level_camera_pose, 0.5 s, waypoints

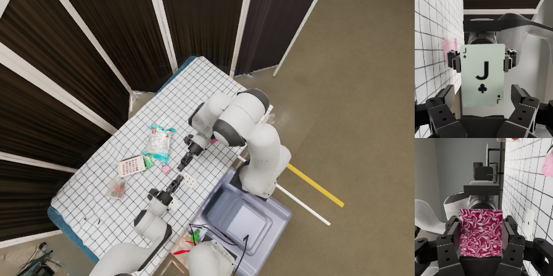R -149 1057 141, -60 0 -80, 0 100 0, 52. L -144 1056 94, 59 0 80, 1 -100 0, 71. Camera 1190, 0 96 28, 100 0 0
R463764285440500420500600500052 L464764273559500580501400500071

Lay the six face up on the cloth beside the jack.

R463764285440499420500600499042 L465764275559500581501400500043
